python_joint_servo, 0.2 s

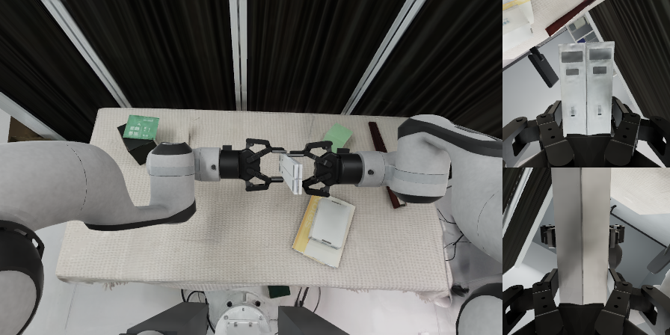R joints -18 17 4 -130 75 82 -43, 469 -106 259, -4 100 0, -87 -4 -50, 56. L joints 26 28 -38 -129 -92 110 -41, 493 -82 220, 4 -100 1, 87 3 50, 61. Camera 234 -2 863, 36 0 -93, 4 -100 2
right.servo_j([-0.314, 0.304, 0.063, -2.276, 1.312, 1.432, -0.755])
right.gripper.move(0.056)
left.servo_j([0.452, 0.488, -0.665, -2.254, -1.604, 1.915, -0.719])
left.gripper.move(0.061)

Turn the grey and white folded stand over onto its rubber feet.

right.servo_j([-0.312, 0.306, 0.060, -2.276, 1.311, 1.429, -0.760])
right.gripper.move(0.016)
left.servo_j([0.452, 0.487, -0.665, -2.255, -1.603, 1.914, -0.720])
left.gripper.move(0.078)
